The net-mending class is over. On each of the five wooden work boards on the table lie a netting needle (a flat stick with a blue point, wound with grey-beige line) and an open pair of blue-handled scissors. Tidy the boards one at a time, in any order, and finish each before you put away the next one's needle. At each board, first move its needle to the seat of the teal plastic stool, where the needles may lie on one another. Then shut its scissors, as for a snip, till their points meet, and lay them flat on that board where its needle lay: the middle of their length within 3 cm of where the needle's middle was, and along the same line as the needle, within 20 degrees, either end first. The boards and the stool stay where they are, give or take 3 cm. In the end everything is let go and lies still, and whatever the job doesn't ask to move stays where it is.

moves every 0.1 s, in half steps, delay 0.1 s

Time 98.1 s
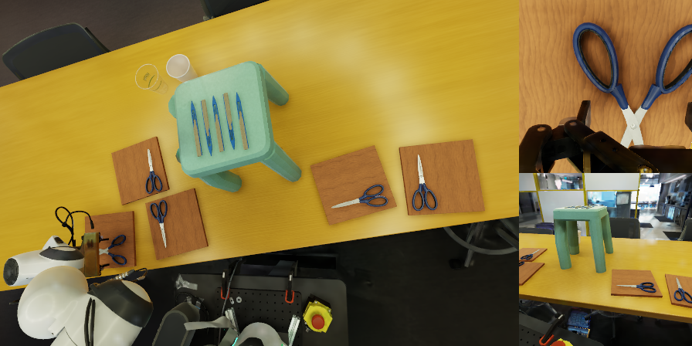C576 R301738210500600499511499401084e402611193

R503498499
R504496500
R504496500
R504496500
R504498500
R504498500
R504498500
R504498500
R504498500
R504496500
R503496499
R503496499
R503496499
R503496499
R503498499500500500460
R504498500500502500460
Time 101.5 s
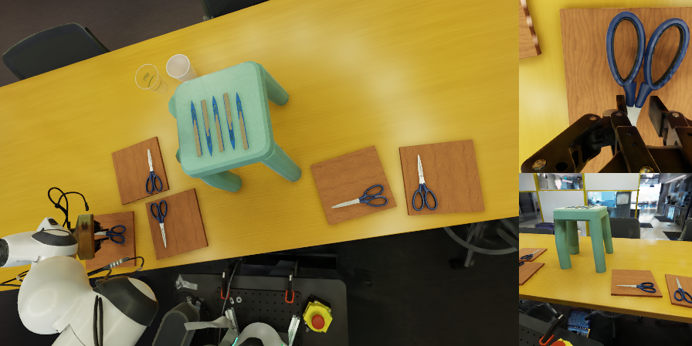C576 R303731229502600504508503400024e404612196

R470544529490496503490
R472538517492494503490
R475526510495494502490
R476516508497494503490
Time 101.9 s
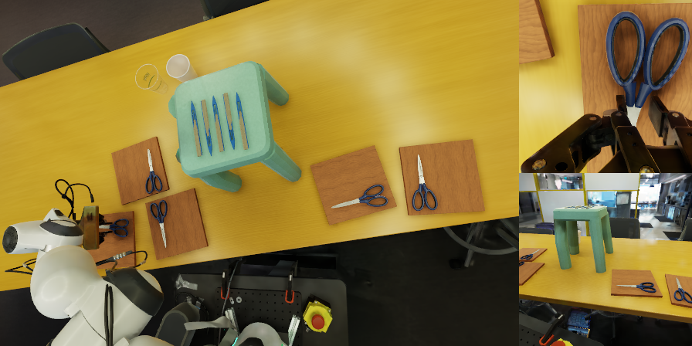C576 R302737232502600501508501400024e403617198

R476508508497494503490
R476506508497494503490
R477506509497494501490
R478506507
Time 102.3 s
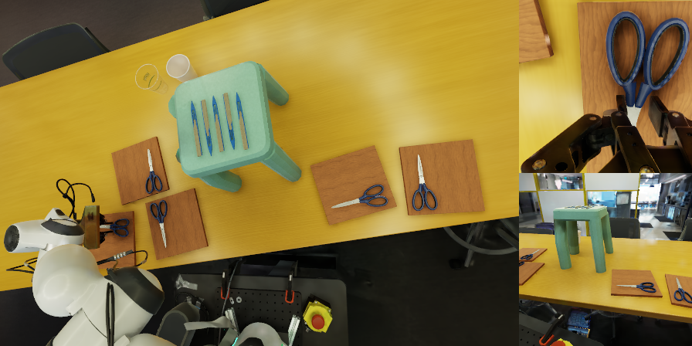C576 R301737232501600501509501400024e403618199

R481508506
R486506503
R493504502
hold
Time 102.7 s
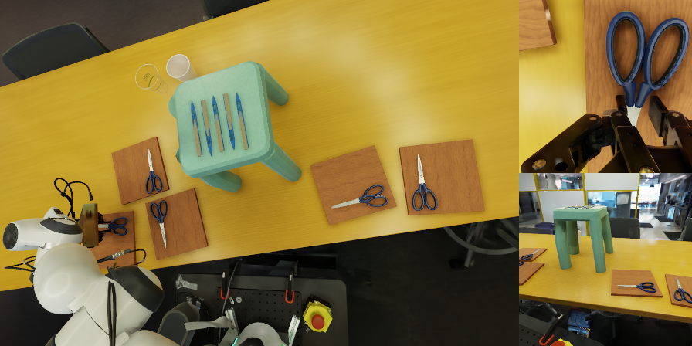C576 R299737233501600500511500401023e401620199

hold
hold
hold
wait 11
R503498499500502500519
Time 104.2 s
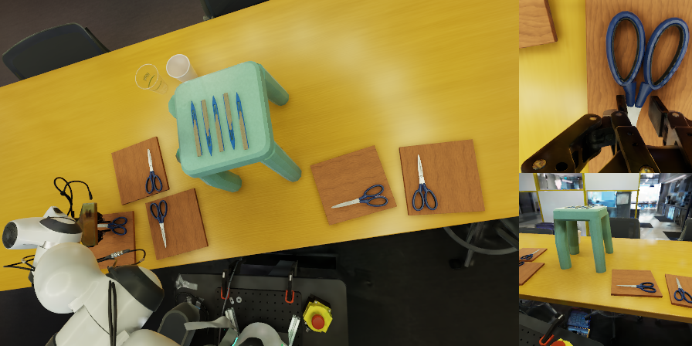C576 R299737233501600500511500401023e401620199

R503496499500502500519
R503496499500502500519
R500492500501500503510
R496480499
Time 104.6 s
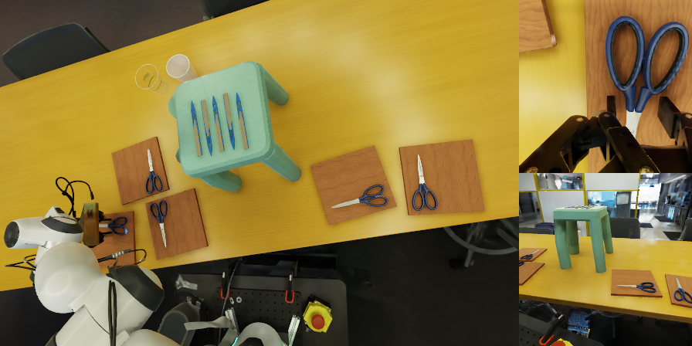C576 R300738233502600499511499401042e401620199

R494470500
R496436499
R500404496
R511372489
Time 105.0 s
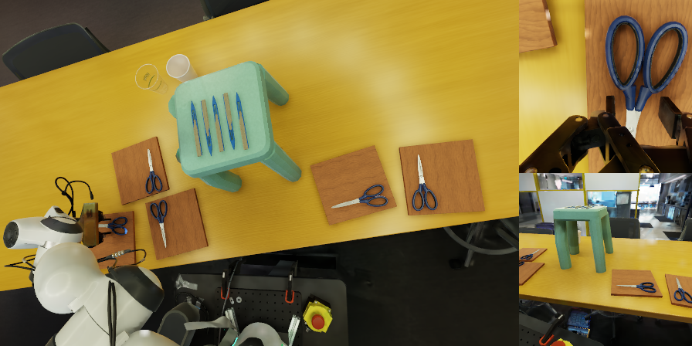C576 R298735233500600500510500400042e402618198

R528352483
R543356478
R553368473
R556394472
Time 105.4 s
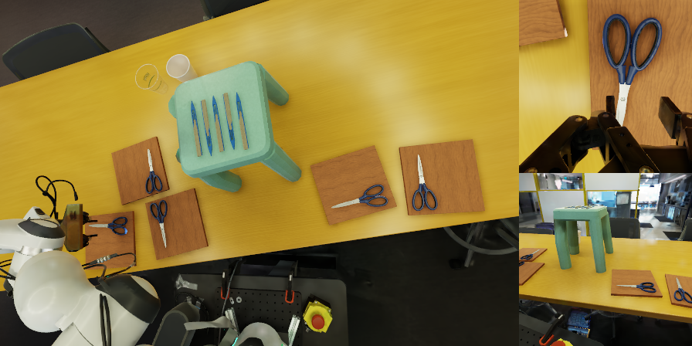C576 R300717232499600499509500400042e407609195

R554414471
R546436475
R538452478
R529466485
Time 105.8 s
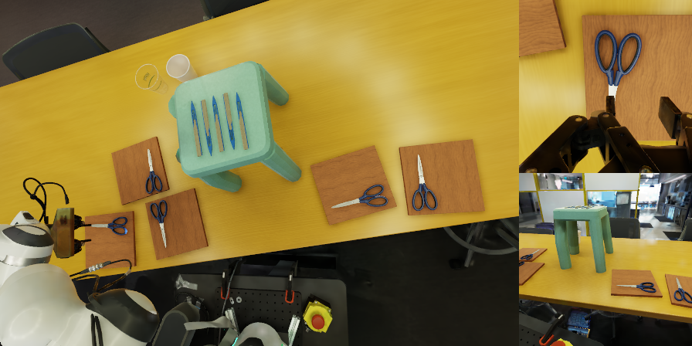C576 R305708229499600500509500400042e412601192

R521474489
R514476490
R509478493
R509476493
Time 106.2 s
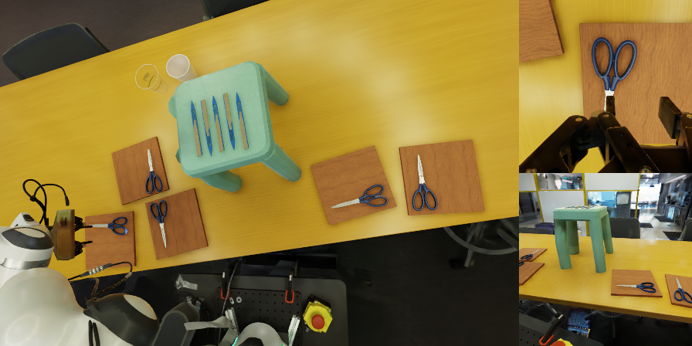C576 R306708228500600500509500400042e413599191

R508478495
R508484497
R505492498
hold
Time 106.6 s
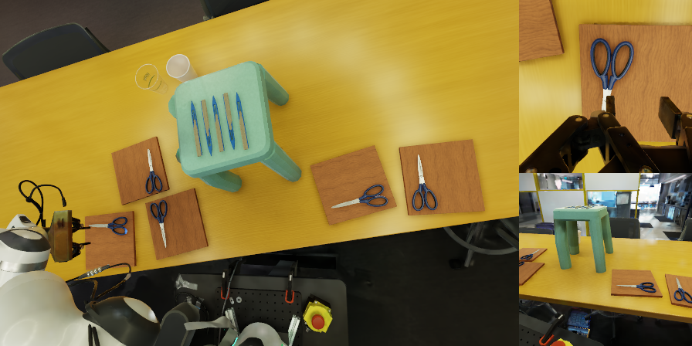C576 R307705228500600500511500401042e414598190

hold
R497504501
R497502503
R497502503
R497502503
R495502502
R495502502
R496502500
R496502500
R496502500
R496502500
R496502500
R496502500
R496502500
R495502502
R495500502
R495500502
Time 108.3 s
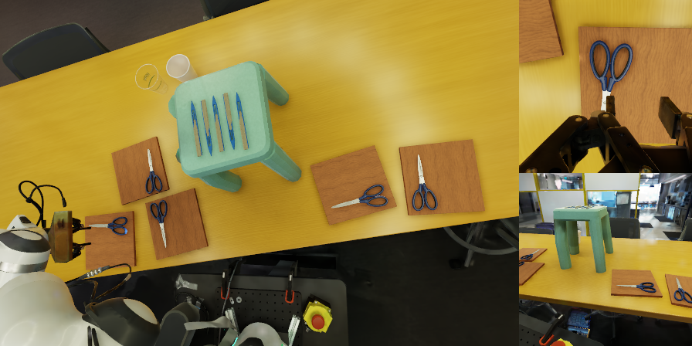C576 R308705228500600500511500401042e415598190

hold
hold
hold
hold
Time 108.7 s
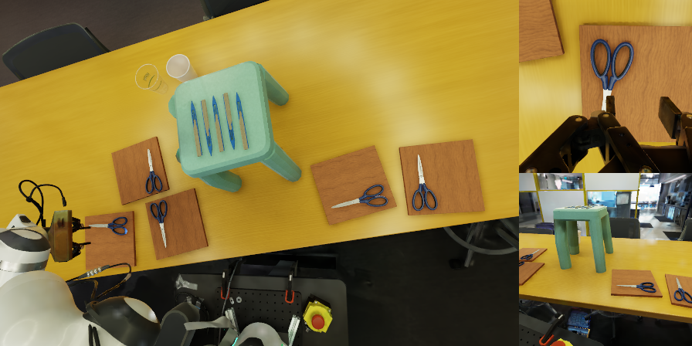C576 R307705228500600500510500401042e414598190

hold
hold
hold
hold
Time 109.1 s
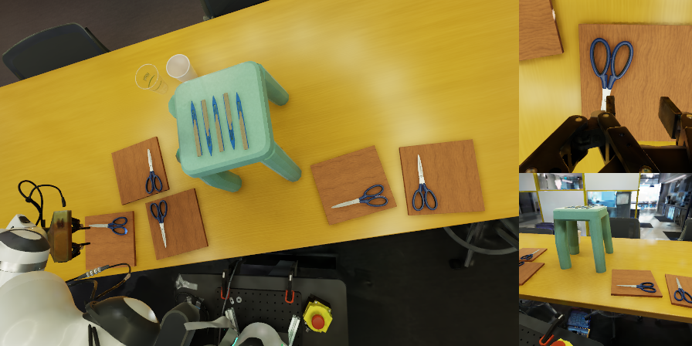C576 R307705228500600500511500401042e414598190

hold
hold
hold
hold
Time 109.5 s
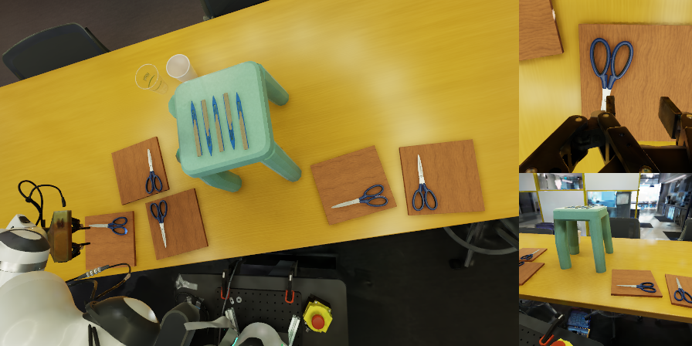C576 R307705228500600500511500401042e414598190

hold
hold
hold
hold
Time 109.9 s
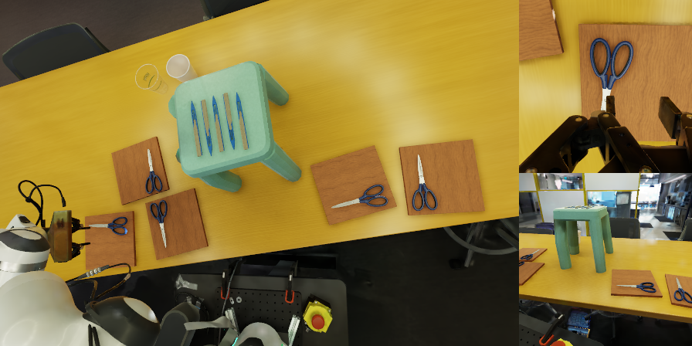C576 R307705228500600500511500401042e414598190

done
